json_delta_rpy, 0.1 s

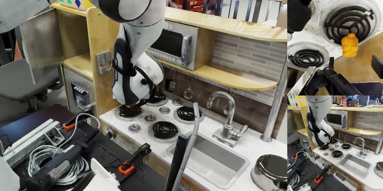R 615 235 94, 35 41 -84, -74 67 2, 67. Camera -10 -490 650, 60 62 -51, 72 -70 0

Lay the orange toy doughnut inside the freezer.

{"arm": {"grip": 0.75}}
